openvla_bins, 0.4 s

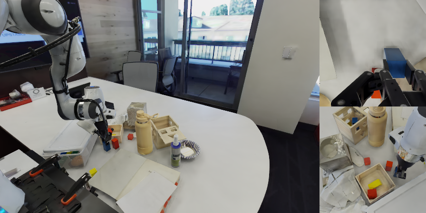R -319 210 923, 3 89 46, -78 -27 57, 30. Camera 658, -2 -89 -45

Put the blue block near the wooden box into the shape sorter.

131 67 100 128 129 129 0
